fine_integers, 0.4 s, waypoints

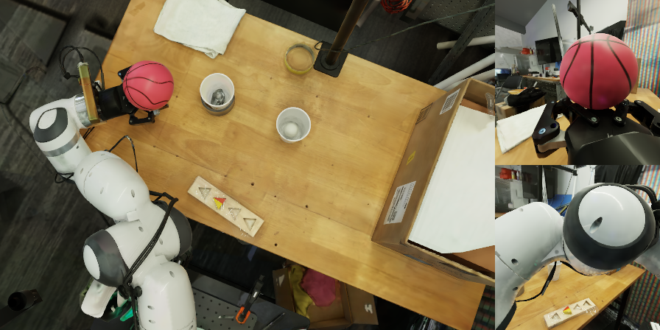R 611 315 152, 59 -79 16, -80 -60 -1, 82. Camera 368 -11 1361, 12 5 -99, 39 -92 0
61115,31519,15209,15101,-7690,17812,8217

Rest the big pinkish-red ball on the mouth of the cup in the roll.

62559,27533,14936,14391,-8172,16953,8240
